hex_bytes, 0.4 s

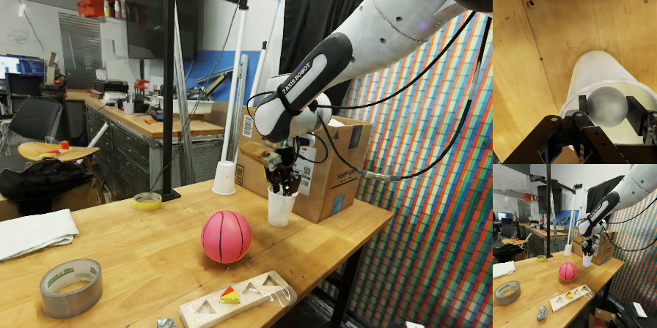R 137 318 714, 15 98 10, -54 0 84, 39. Camera 404, 3 30 95, 99 -10 0

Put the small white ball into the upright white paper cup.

80180280B800800800718
